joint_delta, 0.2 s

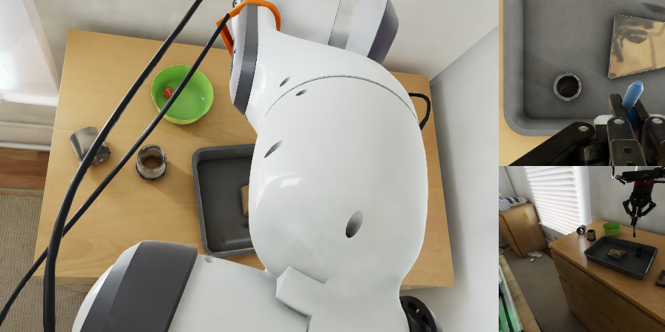R joints -15 39 -4 -84 -8 106 -28, 588 -233 154, -35 -7 -93, -20 98 0, 7. Camera 287 4 850, 32 -20 -93, 4 -97 23

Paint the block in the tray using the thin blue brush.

R500498501500501497499493
